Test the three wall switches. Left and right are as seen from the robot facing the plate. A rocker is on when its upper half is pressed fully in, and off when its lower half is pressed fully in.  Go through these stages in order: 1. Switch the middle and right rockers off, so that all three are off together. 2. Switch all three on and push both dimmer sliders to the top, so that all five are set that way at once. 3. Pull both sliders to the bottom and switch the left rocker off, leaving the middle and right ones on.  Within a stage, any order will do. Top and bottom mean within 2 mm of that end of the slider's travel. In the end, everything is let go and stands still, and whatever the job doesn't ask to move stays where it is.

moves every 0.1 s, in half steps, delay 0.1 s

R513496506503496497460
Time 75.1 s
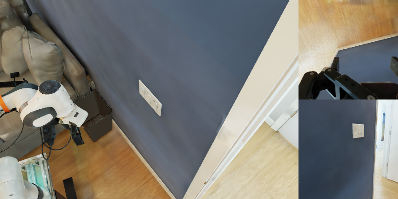C560 R426786367511599490465513593088e320722306

R526490512506494493460
R554482522512488489460
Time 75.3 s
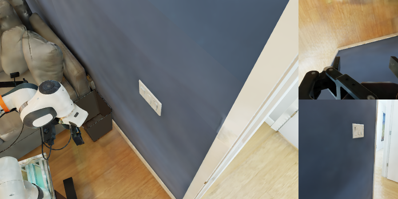C560 R427785367511599490465513593080e320722306

R574474531517482486460
R569476527514482488460
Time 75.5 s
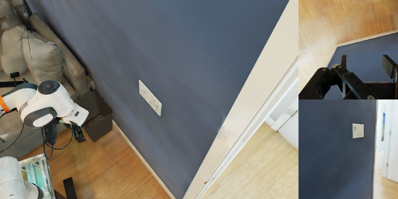C560 R431784369516599494463511592055e321722306

R575474529517480486460
R580472534517478484460
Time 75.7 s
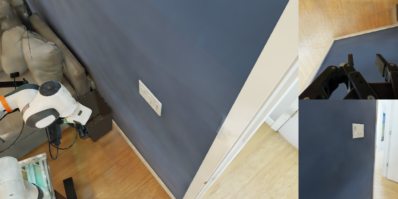C560 R435783371519598498461510591039e322721307

R587468538520476483466
R566474532516480488476
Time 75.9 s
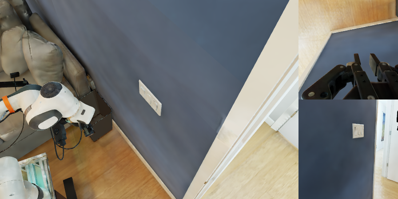C560 R442780373524597504456508589014e324720307

R567474535516480488486
R573472541519478487500
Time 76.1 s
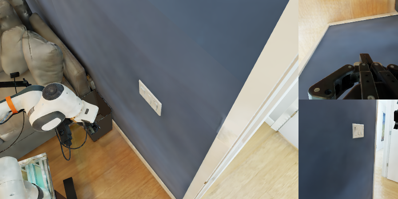C560 R446779375527596507453507588002e326719307

R582468546522476484500
R564476536516480488500
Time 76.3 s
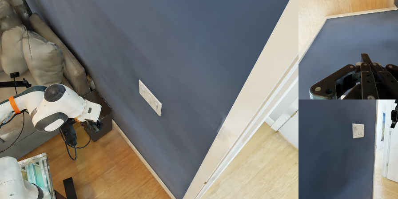C560 R451777377530595512449505586000e328718307

R567474535516480488500
R571472540519478487500
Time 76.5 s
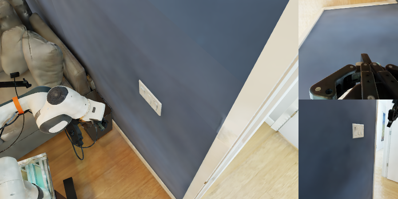C560 R457775379533593517445504584000e332717307

R582466546522476484500
R566474537518480489500
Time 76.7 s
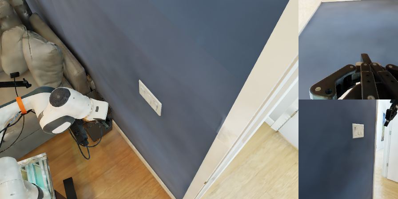C560 R462773382536590524441503581000e334716307

R571474536516480488500
R576472539519478487500
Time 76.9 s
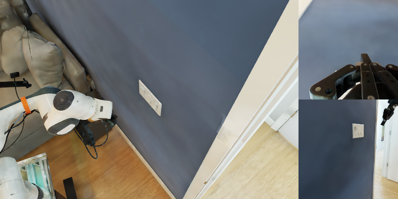C560 R466771384537589527439502579000e337716307

R583468544520476483500
R589466545522476482500
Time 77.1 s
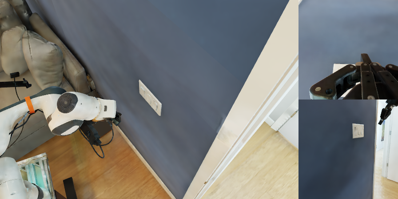C560 R471769386539586533435500576000e340715308

R587468543520476481500
R576472538517480484500
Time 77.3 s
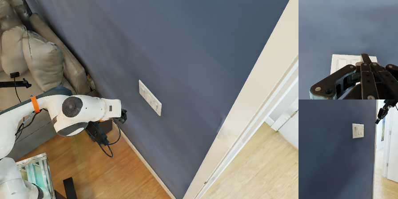C560 R478767389541581541430499572000e346714308

R567474533514482488500
R558476530512486487500
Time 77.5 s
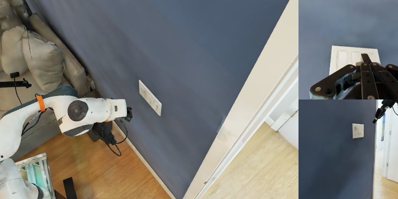C560 R482766391542579545428499569000e349714309

R550478528510486488500
R539482522507490490500
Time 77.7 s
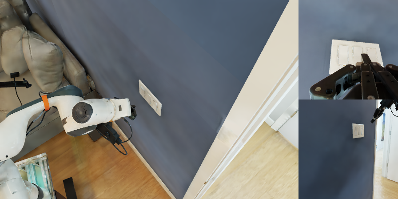C560 R486764393542577549425499567000e352713310

R534484519507490492500
R530484517507492492500
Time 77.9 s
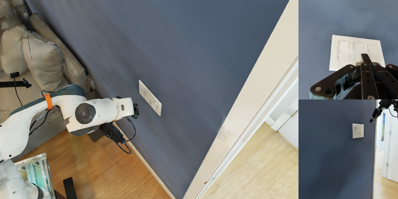C560 R488764394542576550424499565000e354713310

R529486515507492492500
R528486512506494493500
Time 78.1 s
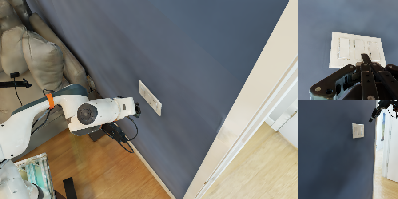C560 R489763395542575551423499564000e355713311

R526488512506494493500
R526488512506494493500
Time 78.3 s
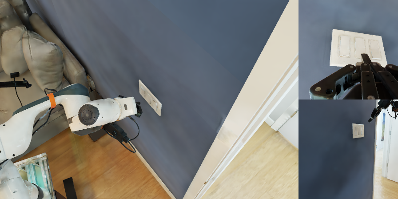C560 R491762395543574553423499563000e356713311

R524490511506494493500
R520490510506494493500
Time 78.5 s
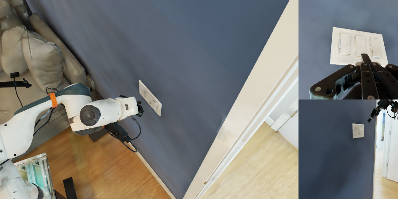C560 R492762396543573554422499563000e357713312

R517492507504496495500
R513492506504496495500
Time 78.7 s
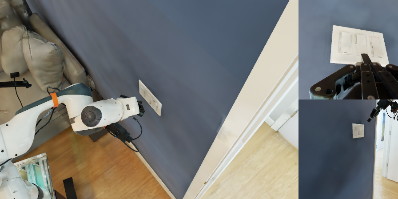C560 R492762396542572554422499562000e357713312

R511492505504498495500
R509494505
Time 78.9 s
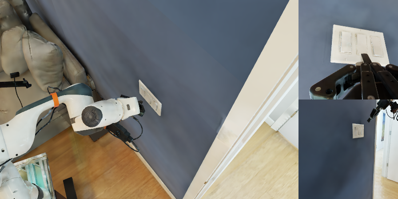C560 R493762396543572555422499562000e358713312

R509494505
R507496504
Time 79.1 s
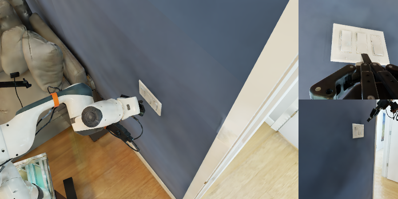C560 R493761397543571556421500562000e358713312

R506498502
hold
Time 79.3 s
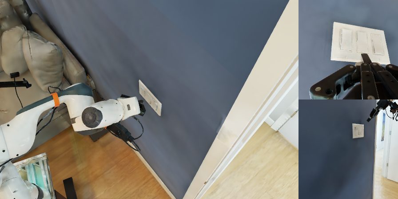C560 R494761397543571556421500562000e358713312

hold
hold
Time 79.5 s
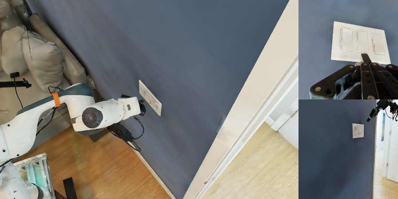C560 R494761397544570556421500561000e358713312

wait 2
R500516508
R502532515
R505554525
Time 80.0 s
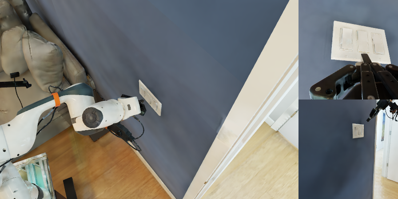C560 R494761397544570556421500561000e359713312

R505570531
R505584533
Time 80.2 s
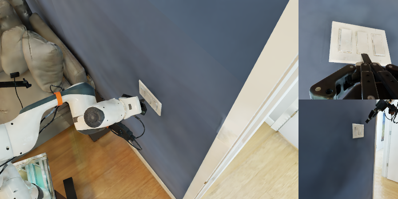C560 R495764400544570557421500561000e360713314

R504588535
R504588535
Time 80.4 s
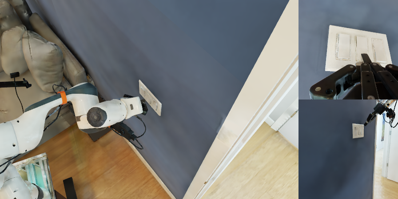C560 R496770403543570557421500561000e363713316

R503584532
R502574528
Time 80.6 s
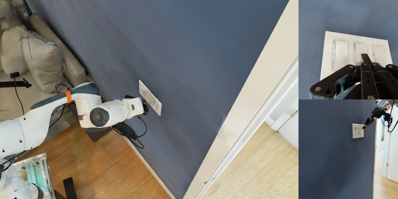C560 R497777406543570557421499561000e366713319

R499564523
R501540517
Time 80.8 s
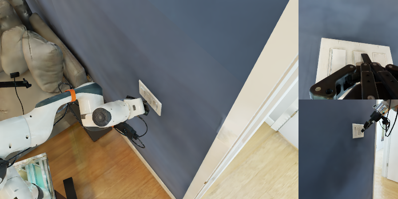C560 R498784409543570556421500561000e369714322

R503522511
R504506507
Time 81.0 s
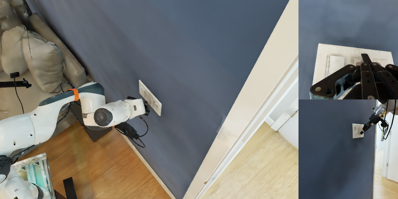C560 R498786410543571556421500561000e370714323

R504498507
R506496508
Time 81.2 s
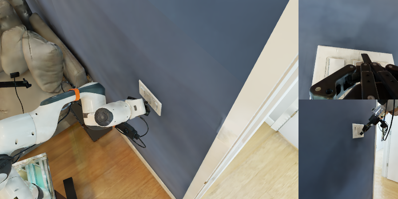C560 R498787410543571556421500561000e370714324

R506496508
R506498508
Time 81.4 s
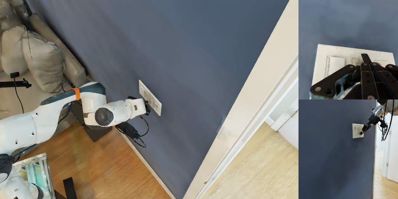C560 R499786410544570556421500562000e371714324

R507500511
R507500511
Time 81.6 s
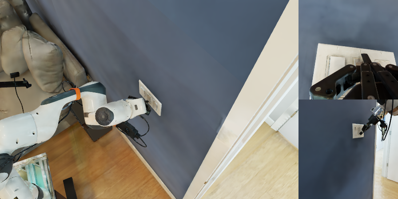C560 R499786411544570556421500562000e371715324

R509498511
R509498511
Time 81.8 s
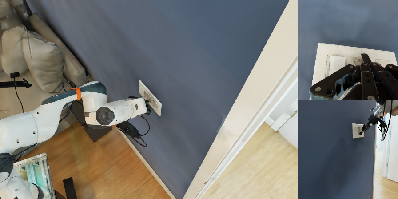C560 R500786411544570556421500562000e371715324

R511498514
R512498514
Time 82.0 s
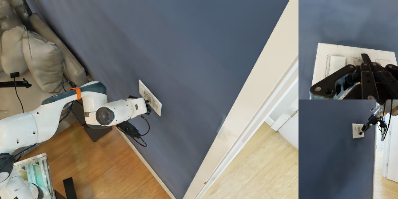C560 R500786411544570556421500562000e371715324

R516498517
R518498518
R521498521
R497498503
R474498484
R474498484
R482500463
R494500444
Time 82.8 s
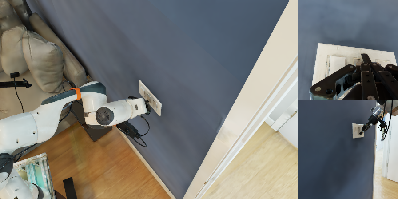C560 R499786411544570556421500562000e371715324

R495500446
R507500450
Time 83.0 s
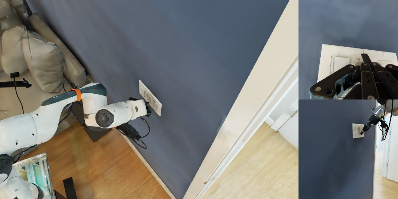C560 R501786408545570556422501562000e371714324

R509500463
R511500472499496504500
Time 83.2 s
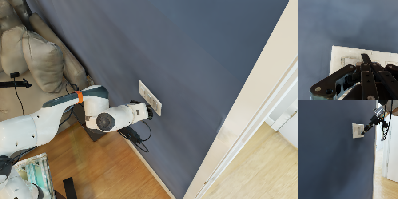C560 R503786404546570555422502563000e371714323

R513500479500496506500
R511500491500496506500
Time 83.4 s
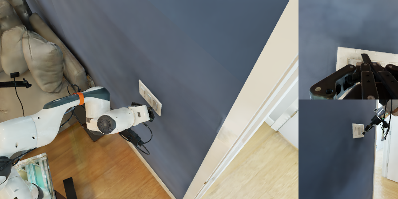C560 R504786402546570555422502563000e371714323

R510500501501496504500
R507502506501496504500
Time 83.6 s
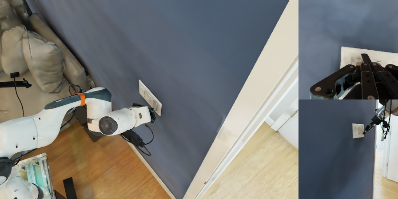C560 R505786401546570555422502563000e372715323

R504502507501496504500
R502502507500496506500
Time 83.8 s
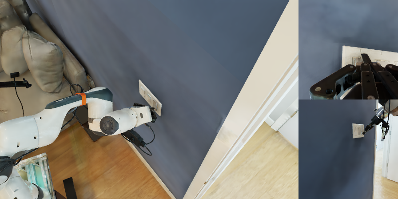C560 R506786401546570555422502563000e373715324

R502502507500496506500
R502502507500496506500
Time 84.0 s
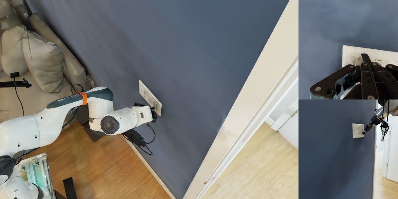C560 R506786402546570555422501563000e373715324

R505500510501496504500
R507500511
